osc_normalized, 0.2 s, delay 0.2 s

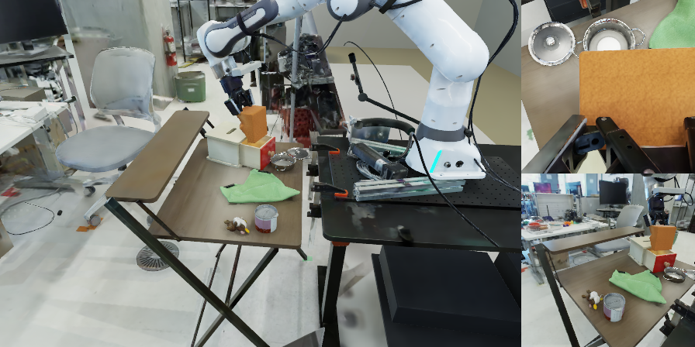R 603 -147 176, -45 17 -88, 34 94 1, 54. Camera 382 1009 675, 13 -84 -53, -99 -15 0

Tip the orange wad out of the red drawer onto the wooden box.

[0.022, -0.012, 0.051, -0.093, -0.260, 0.010, 0.63]
